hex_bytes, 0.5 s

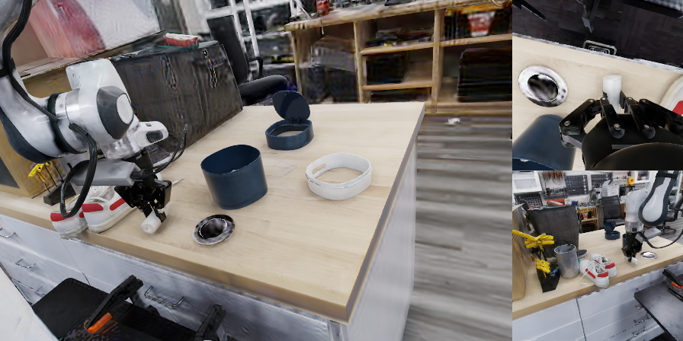R -317 402 632, 0 100 1, -95 0 32, 27. Camera 431, -10 47 88, 98 21 0

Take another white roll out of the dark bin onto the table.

7F4805805800800800FF3
